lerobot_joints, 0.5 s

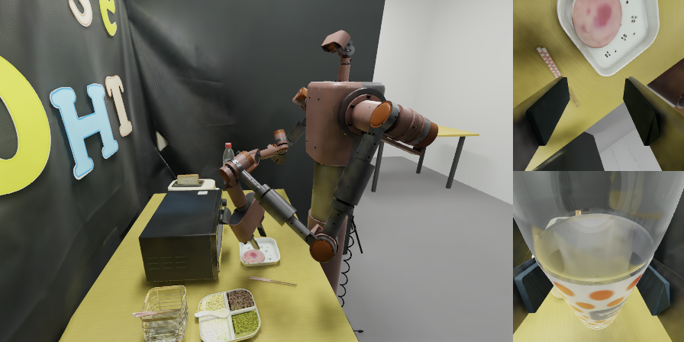R joints 125 -77 -147 -122 -29 104 55, 448 -232 240, 90 -25 -36, -25 -97 6, 58. L joints -112 -82 123 -107 -48 127 -20, 351 256 130, -35 -18 -92, -52 -78 35, 48. Camera 438 981 652, -10 -93 -34, -99 11 0
{"right_j1.pos": 125.4, "right_j2.pos": -77.1, "right_j3.pos": -146.5, "right_j4.pos": -121.6, "right_j5.pos": -29.0, "right_j6.pos": 103.9, "right_j7.pos": 54.9, "right_grip.pos": 74, "left_j1.pos": -112.4, "left_j2.pos": -82.5, "left_j3.pos": 122.7, "left_j4.pos": -107.5, "left_j5.pos": -48.2, "left_j6.pos": 127.3, "left_j7.pos": -20.2, "left_grip.pos": 61}

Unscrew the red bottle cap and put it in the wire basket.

{"right_j1.pos": 118.9, "right_j2.pos": -78.3, "right_j3.pos": -150.7, "right_j4.pos": -113.3, "right_j5.pos": -22.6, "right_j6.pos": 76.2, "right_j7.pos": 49.6, "right_grip.pos": 70, "left_j1.pos": -112.2, "left_j2.pos": -82.2, "left_j3.pos": 122.6, "left_j4.pos": -107.2, "left_j5.pos": -48.2, "left_j6.pos": 127.2, "left_j7.pos": -20.1, "left_grip.pos": 61}
